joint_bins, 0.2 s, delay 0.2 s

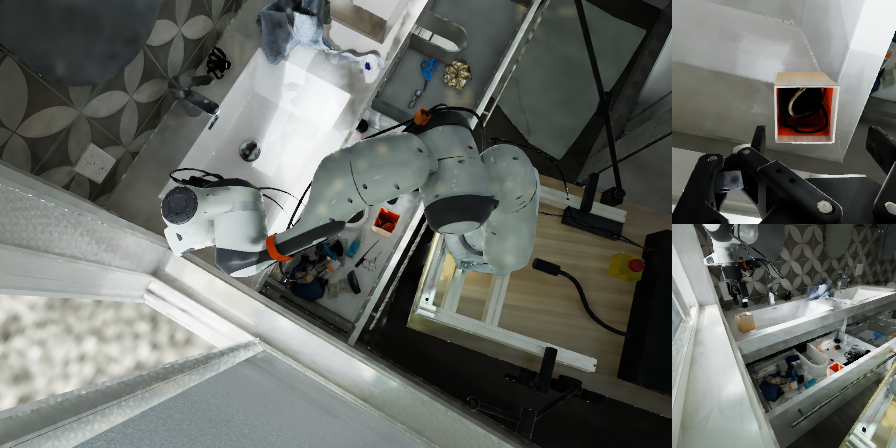R joints 7 24 18 -93 -7 115 -65, 616 256 118, -2 0 -100, -100 -5 2, 88. Camera 303 345 1194, 7 -20 -98, -94 -33 0

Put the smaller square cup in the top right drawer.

128 129 128 127 128 130 128 254
